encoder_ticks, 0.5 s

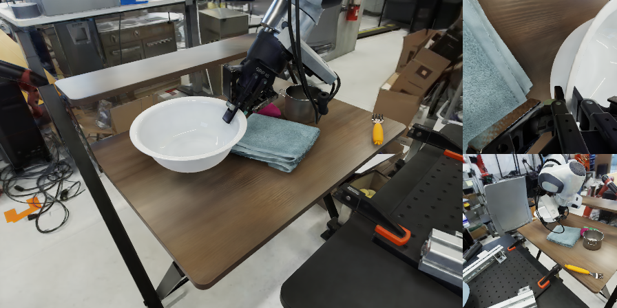R joints 27 37 -22 -114 79 134 -46, 600 157 94, 13 57 -81, 13 80 59, 10. Camera 212 476 374, 62 -51 -59, -64 -77 -1
2354,2468,1798,747,2948,3572,1525,10

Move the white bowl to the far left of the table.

2321,2568,1803,911,2900,3507,1617,0
